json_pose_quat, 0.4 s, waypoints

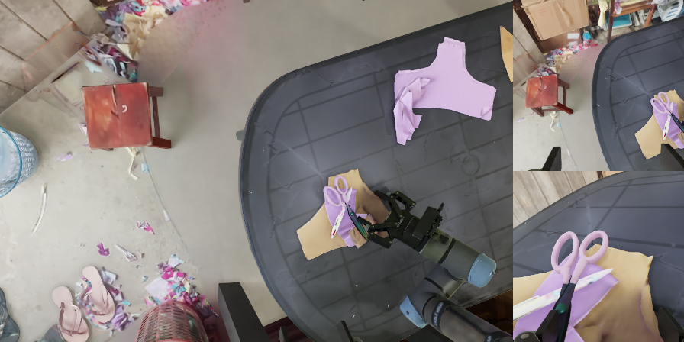R 481 53 11, 45 70 -55, 71 -65 -25, 88. L 371 361 428, 46 0 -89, 1 -100 1, 88. Camera 635 569 956, -7 -22 -97, 2 -97 22
{"right": {"position": [0.481, 0.053, 0.011], "rotation": [0.287, -0.828, -0.301, -0.376], "gripper": 0.088}, "left": {"position": [0.371, 0.361, 0.428], "rotation": [0.002, 0.972, 0.004, 0.236], "gripper": 0.088}}

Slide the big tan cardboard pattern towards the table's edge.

{"right": {"position": [0.469, 0.065, 0.009], "rotation": [0.287, -0.828, -0.302, -0.374]}}
